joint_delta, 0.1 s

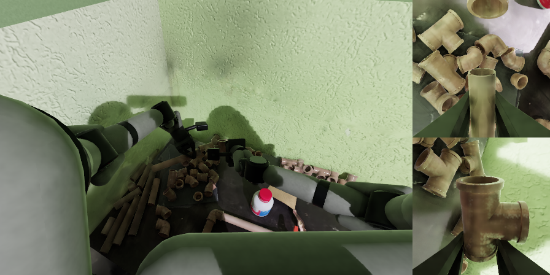R joints -18 28 -56 -97 -43 40 -15, 568 -35 119, 76 19 -62, 63 1 78, 34. L joints -42 22 -45 -61 -3 32 -75, 540 115 118, -22 -42 -88, -91 -23 35, 25. Torso joints 706. Base. Camera 65 58 694, 70 0 -71, -1 -100 -1

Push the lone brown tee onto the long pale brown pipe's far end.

R498483495511492500500466 L500497500504498498498475
